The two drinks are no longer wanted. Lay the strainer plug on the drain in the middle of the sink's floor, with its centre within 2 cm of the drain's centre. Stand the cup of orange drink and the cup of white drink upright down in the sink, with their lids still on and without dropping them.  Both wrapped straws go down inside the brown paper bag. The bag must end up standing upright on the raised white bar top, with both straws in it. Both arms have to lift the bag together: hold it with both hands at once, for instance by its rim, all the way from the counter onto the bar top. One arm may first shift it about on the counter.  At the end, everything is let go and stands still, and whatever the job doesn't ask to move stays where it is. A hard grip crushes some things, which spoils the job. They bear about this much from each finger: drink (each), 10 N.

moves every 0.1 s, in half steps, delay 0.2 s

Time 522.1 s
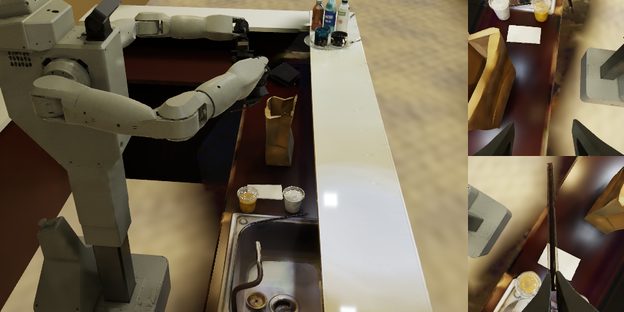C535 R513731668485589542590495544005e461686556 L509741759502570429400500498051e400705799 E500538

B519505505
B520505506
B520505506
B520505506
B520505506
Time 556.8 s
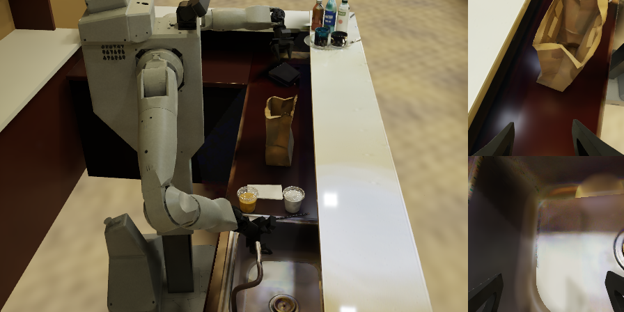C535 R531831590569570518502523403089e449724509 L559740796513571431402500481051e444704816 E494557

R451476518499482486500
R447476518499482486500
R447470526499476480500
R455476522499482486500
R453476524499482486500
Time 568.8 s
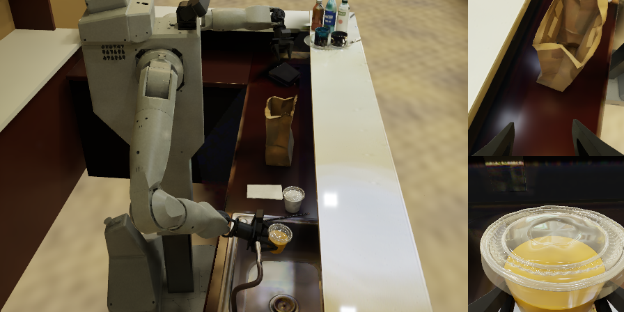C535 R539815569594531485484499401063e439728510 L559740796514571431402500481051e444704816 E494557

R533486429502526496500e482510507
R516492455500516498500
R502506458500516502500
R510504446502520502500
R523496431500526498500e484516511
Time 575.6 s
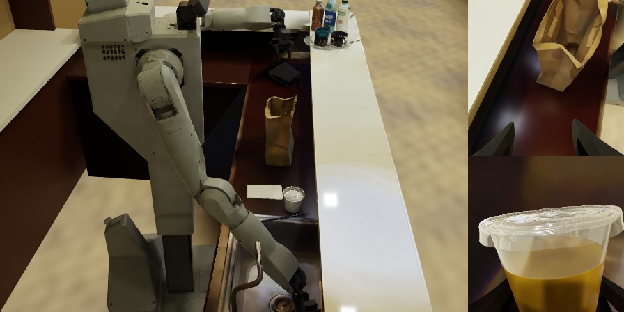C535 R567867506520531407402500479063e487773589 L558740796514571431402500481051e444704816 E494557

R495508514
R495508514
R495506514
R494504510
R496500504
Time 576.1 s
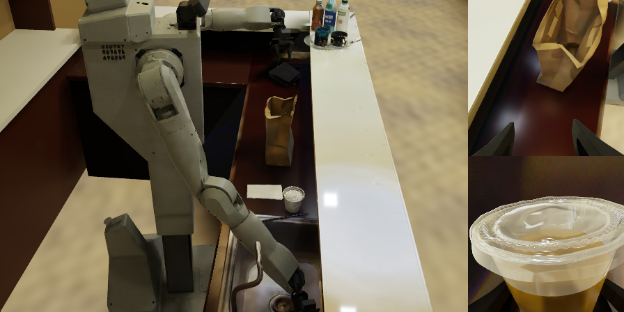C535 R566869508520531407402500479063e488773590 L558740796514571431402500481051e444704816 E494557

R498496498
R498496498
R498496498
R500496498
R500496496
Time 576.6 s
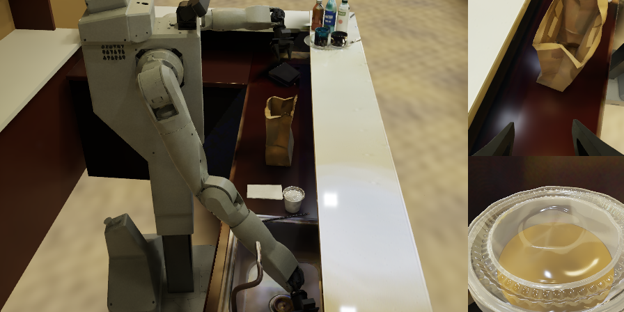C535 R566870510520532407402500479063e488773591 L558740796514571431402500481051e444704816 E494557

R500494496
R500494498
hold
hold
hold
hold
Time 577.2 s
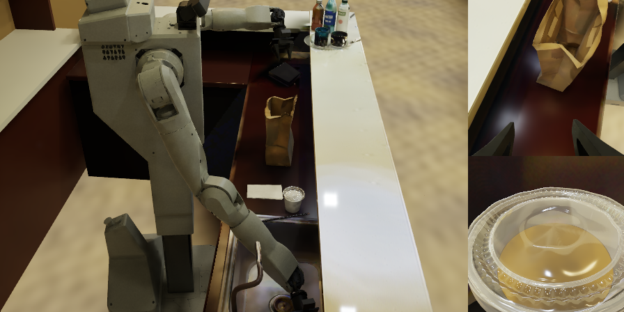C535 R566870510520532407402500479063e488773591 L558740796514571431402500481051e444704816 E494557

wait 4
R500498500500502500527e508492500
R500498500500502500527e508492498
R500498500500500502517
hold
R496500500
hold
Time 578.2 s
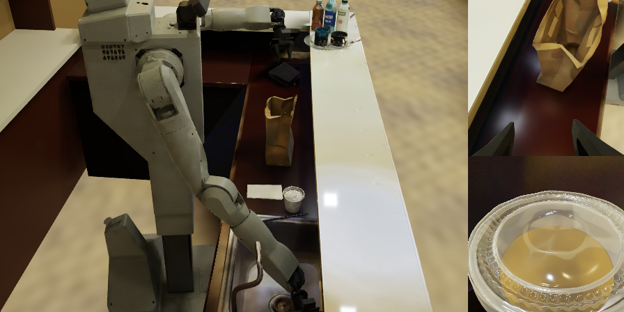C535 R567870510520531407402500479089e488773591 L558740796514571431402500481051e444704816 E494557

hold
R495490516
R489480530
R484478541
R472490551
R476462545500496502500e412532551
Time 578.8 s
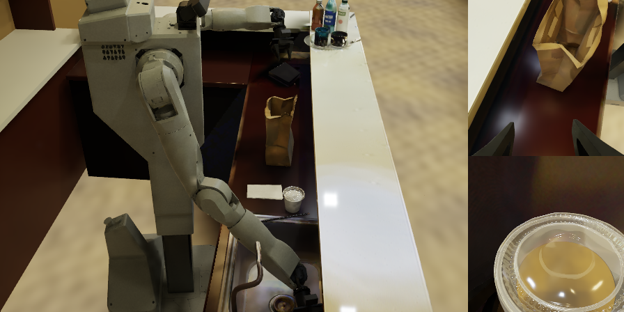C535 R567864512520530407402502480089e480777594 L558740796514571431402500481051e444704816 E494557

R485428533500492500500e400530554
R489398524500486498500
R487386521500480500500
R474380513500472500500e367516521
R460384509500464500500e356510513
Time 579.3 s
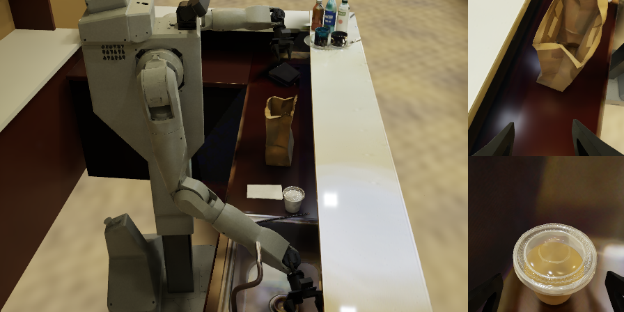C535 R565852520525532408404500474089e461783601 L558740796514571431402500481051e444704816 E494557

R450398512500458500500e350502496
R449406516498454502500e347494474
R451416528498452502500e350484460
R453422536498450502500e356476449
R464436557498450500500e370472449
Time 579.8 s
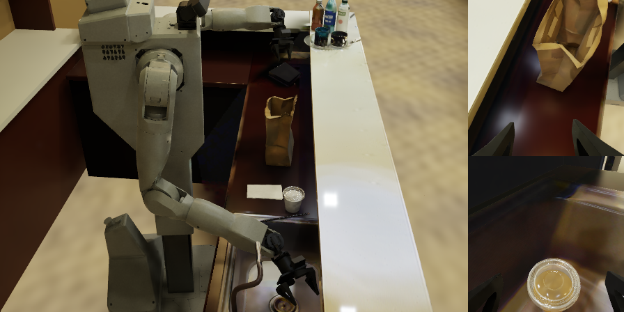C535 R560830522549531419414501448089e434785601 L558740796514571431402500481051e444704816 E494557

R471456577500450502500e384468452
R478480559500468502500e425476471
R482494551500474502500
R492498560500472500500
R496492556500474500500
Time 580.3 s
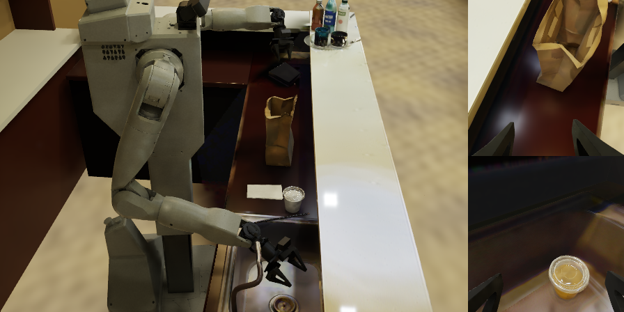C535 R553820535574531440437499422089e409780591 L559740796514571431402500481051e444704816 E494557

R490492558500474500500
R490496566500468500500
R490498550498474500500
R490496552498474500500
R492494566500470500500
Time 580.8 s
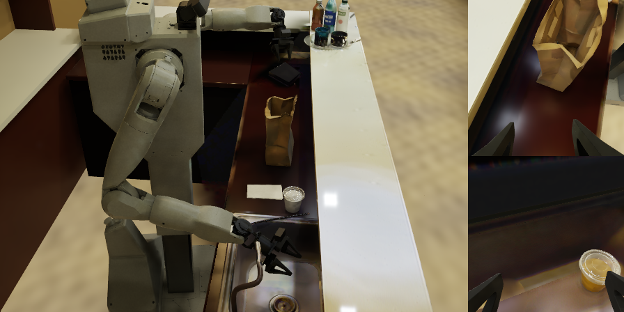C535 R553819549586531459457501410089e402777587 L559740796514571431402500481051e444704816 E494557

R496490556500474500500
R494490552498474500500e482476455
R492494564498468500500e484474447
R494492546498474500500
R494492548500474500500
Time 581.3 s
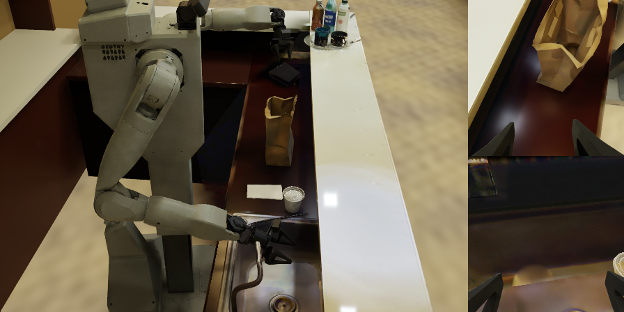C535 R552819566594531483482500402089e397773578 L559740796514571431402500481051e444704816 E494557

R493494568500468500500
R494494558500474500500
R494494548500476500496
R492494564500468500500
R494490552498474498500
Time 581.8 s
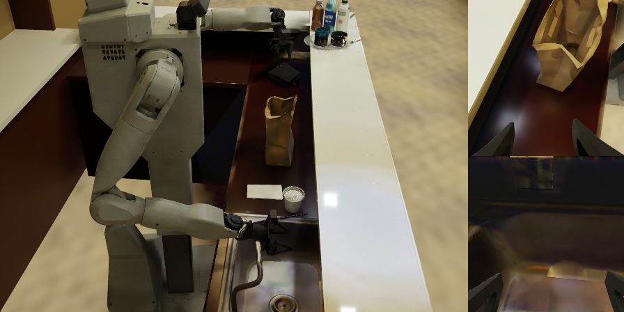C535 R551819579595532504504501400088e396769569 L559740796514571431402500481051e444704816 E494557

R494492552498474498500
R493492566500470500500
R494494558500474500500e516486459
R498490552500474498500e522486459
R498490560500468498500
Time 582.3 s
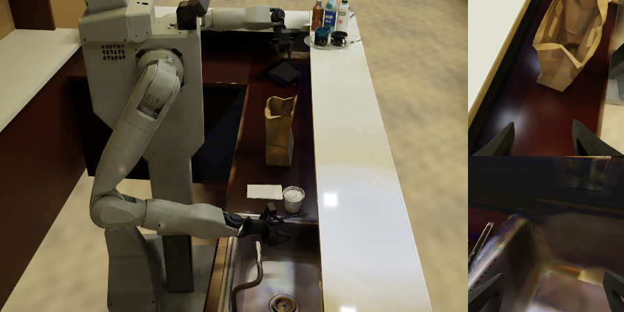C535 R549819593591532525526501404085e397767563 L559740796514571431402500481051e444704816 E494557

R502488552500474498500
R502488550498476498500
R496492560500474500500
R494494562500474500500
R500492544500480498500
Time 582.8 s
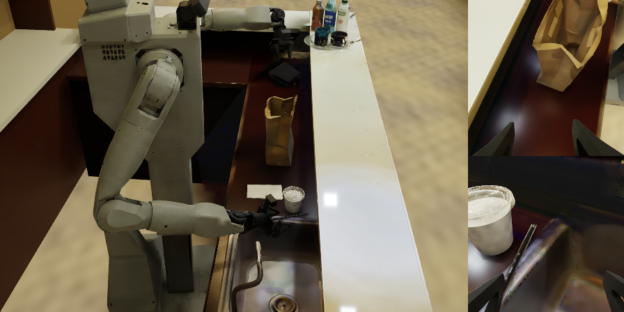C535 R548817607584531545547501412085e402766555 L559740796514571431402500481051e444704816 E494557

R501494534498484498500
R501496526498486500500e523494483
R501494522500490500500e521494483
R501494518500492500500
R501496516500492500500
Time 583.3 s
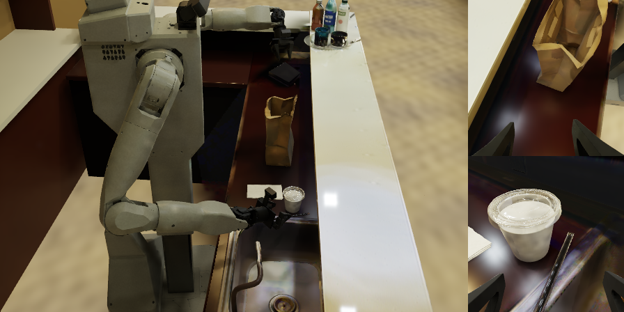C535 R547816618576531558561500420085e408766553 L559740796514571431402500481051e444704816 E494557

R499498516500492500500
R501496516500492500500
R499496514500494500500
R498496512
R500498506
